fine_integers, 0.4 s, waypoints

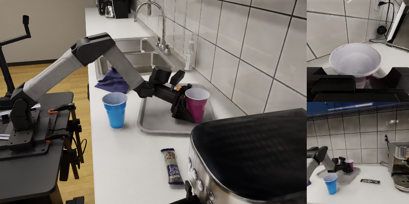R 616 -55 23, 74 -63 -21, -65 -76 2, 73. Camera 269 -740 524, 22 84 -50, 97 -26 0
61595,-5505,2346,20263,-7208,16153,7317

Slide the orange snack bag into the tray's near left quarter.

55757,-353,11255,21891,-7218,15677,7392
